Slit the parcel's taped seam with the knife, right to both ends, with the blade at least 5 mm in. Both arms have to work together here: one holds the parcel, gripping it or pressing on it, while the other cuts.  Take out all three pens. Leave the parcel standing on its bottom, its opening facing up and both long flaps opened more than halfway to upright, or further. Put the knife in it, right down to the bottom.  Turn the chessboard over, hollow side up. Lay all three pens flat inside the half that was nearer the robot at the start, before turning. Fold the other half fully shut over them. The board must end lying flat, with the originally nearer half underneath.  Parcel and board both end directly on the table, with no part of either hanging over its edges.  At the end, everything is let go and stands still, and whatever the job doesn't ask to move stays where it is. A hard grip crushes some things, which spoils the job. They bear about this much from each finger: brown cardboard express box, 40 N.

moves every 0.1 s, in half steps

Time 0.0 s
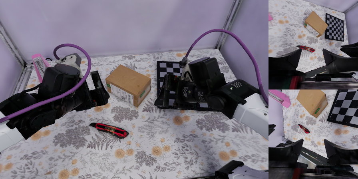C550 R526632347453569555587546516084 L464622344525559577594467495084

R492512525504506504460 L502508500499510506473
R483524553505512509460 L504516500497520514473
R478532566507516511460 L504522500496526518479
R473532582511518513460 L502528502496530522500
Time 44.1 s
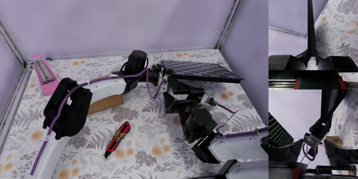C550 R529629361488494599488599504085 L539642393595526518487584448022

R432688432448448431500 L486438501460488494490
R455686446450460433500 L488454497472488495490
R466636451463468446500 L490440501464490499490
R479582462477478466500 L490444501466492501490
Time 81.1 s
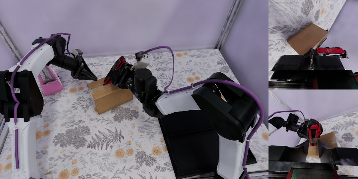C550 R478634387447504585567563539035 L455649390577563511559424528000

R598468567515546485490 L482526494493500507500
R597468565515546487490 L482526494493500507500
R595468565515546487490 L482526494493500507500
R593468565515546487490 L482526494493500507500
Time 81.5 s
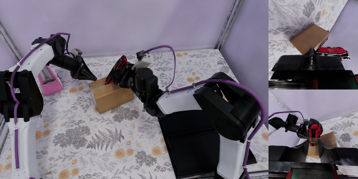C550 R482633389451505587570561537035 L452652391573567512563427528000

R589468562515544489490 L489522491492500503500
R553470535511530493490 L507488487493502489500
R510470505510514499490 L523460486497504484500
R485472491508502503490 L527452492502504482500
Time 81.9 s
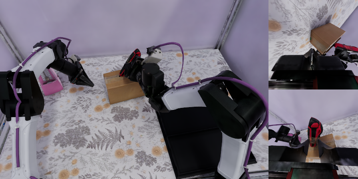C550 R494633397468505595580554525035 L449659390568573508567433533000

R477474488505496507490 L526452496506502482500
R479474490505494509490 L524454502508502483500
R481476492505492509490 L518458504507502487500
R481476492505492509490 L514462505507500489500
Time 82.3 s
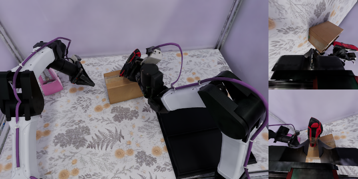C550 R494632396470504595582553523035 L450657389572569507564430533000

R480476494503492508490 L507468507507500493500
R480476494503492508490 L503474506506498497500
R482478494503492508490 L501484506
R484480497503494508490 L499494506
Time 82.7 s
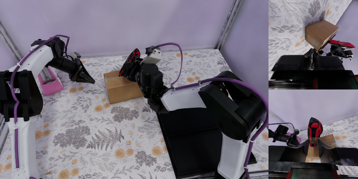C550 R493632396469504595581553524035 L451653389574567510561427531000

R488484499503494508490 L500504504
R492486499503496506490 L498510502
R496488502501498506490 L498510502
R498488502 L498510500
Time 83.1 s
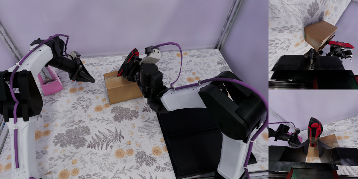C550 R492631395466503594580555526035 L451652390574566510561427531000

R500490504 L498510500
R502492504 L498510500
R504494504 L498510500
R506496503 L498510500
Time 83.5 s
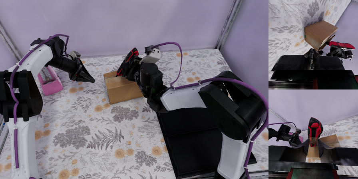C550 R491630395466503594579556527035 L451652390574566510561427531000

R506496503 L498510500
R504496502 L498510500
R504498502 L498508500
L498508500
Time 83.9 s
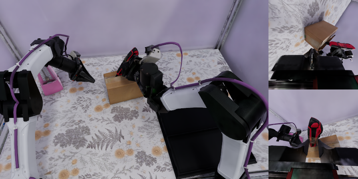C550 R491630395466502594578556527035 L451652390574567510561427531000

L498508500
L510480501504502498500
L520450502510504495500
L518450502510504495500
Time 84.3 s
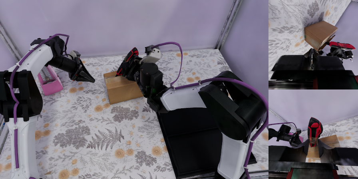C550 R491630395466502594578556527035 L452651390574567511562427530000

L546446504515506491500
L570446504517508489500
L574448505519508488500
L588450506521508486500
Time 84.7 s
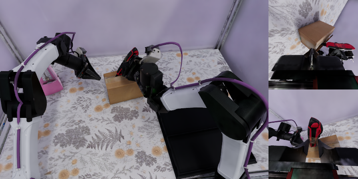C550 R491630396466502594578556527035 L460650392575565512562425523000

L590454508524508484500
L568460508519504486500
L544480506515502487500
L524498502511502489500
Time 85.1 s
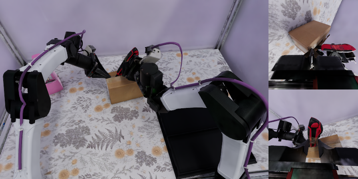C550 R491630396466502594578556527035 L469649393578561514559421517000

L508508499507500495500
L502518498502500498500
L494530497498498504500
L490540495495498508500
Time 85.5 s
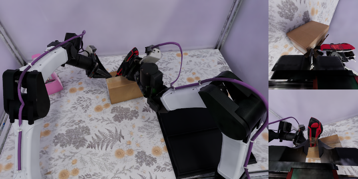C550 R491630396466502594578556527035 L470649393579559515557419515000

R498492502493506493490 L490538495495498510500
R495482506485512489490 L493538493495498510500
R491480515476510478490 L493538493495498508500
R490482521469506469490 L491536493493498507500
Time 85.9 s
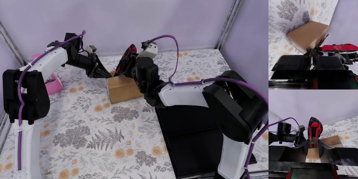C550 R489626397469508595582553522035 L470649393580558515556419514000

R494498526459502464490 L491536493493498507500
R498526520450500457490 L491536493495496510500
R508562519439500458490 L493536493495498510500
R514596519432498458490 L491536493493498509500
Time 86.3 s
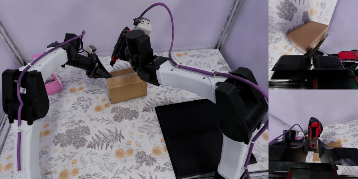C550 R485612403471520593586548517035 L470649393580558516556418513000

R516630520423498459490 L491536493491496509500
R519644516417496460490 L491534493491496509500
R520636506417496464490 L491534493491498509500
R522620498419496467490 L491534493491498509500
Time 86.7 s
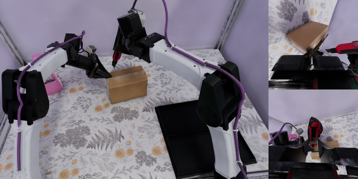C550 R485617410474547585591541506035 L470649393580558516556418513000

R532598475436498474490 L491534493491498509500
R541584451450498477490 L491534493491498509500
R546574432467498483490 L491534493491498509500
R540540433485500491490 L491534493491498509500
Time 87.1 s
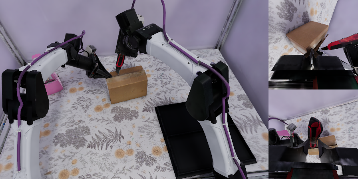C550 R488626407478564574594533499035 L470649393580558516556418513000

R536498437504500500490 L493534493491498509500
R523460450523500510490 L493534493491498509500
R516452457533502513490 L493534493491498509500
R510462457535502511490 L491534493491498509500
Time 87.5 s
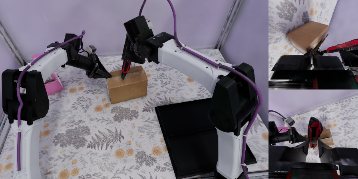C550 R494623397476558578593536502035 L470649393580558516556418513000

R510480459535502511490 L491534493491498509500
R512492459535502509490 L491534493491498509500
R516502459537502507490 L493534493491498509500
R516500459539502510490 L493534493491498509500
